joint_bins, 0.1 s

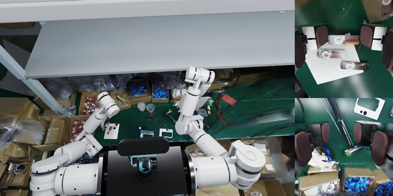R joints 157 -114 -72 -86 149 -148 -20, 413 -268 138, -2 18 -98, -10 98 18, 57. L joints -120 -98 140 -110 -11 142 -119, 445 306 27, 5 20 -98, 89 -46 -5, 57. Camera -101 -11 1277, 52 -2 -86, -6 -100 -2

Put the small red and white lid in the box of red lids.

128 128 128 128 128 128 128 144 127 129 129 127 125 128 130 140
